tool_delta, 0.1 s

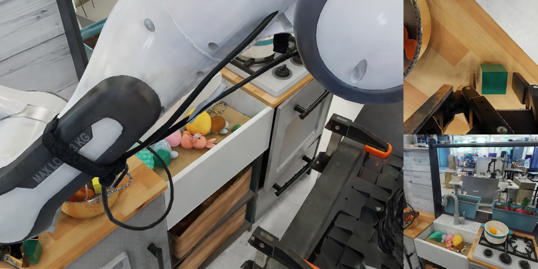R -286 637 350, -1 100 0, -2 0 -100, 48. Camera 823, 0 72 69, 100 0 0

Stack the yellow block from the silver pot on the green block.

R506495441500501500499
